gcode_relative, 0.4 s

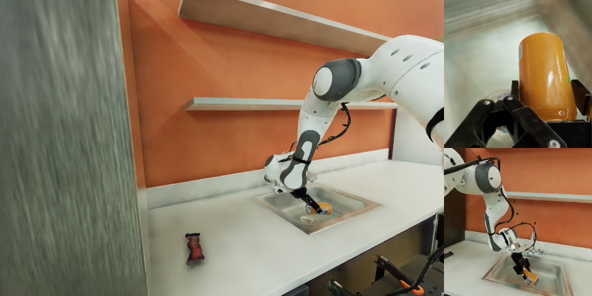R 550 -249 -25, -22 -65 -72, -95 32 -1, 57. Camera -51 478 407, 92 -37 -14, -38 -92 -4

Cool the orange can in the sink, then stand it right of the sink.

G91 G1 X-1.0 Y-0.8 Z0.3 A0.0 B-0.1 C0.0 S16.6
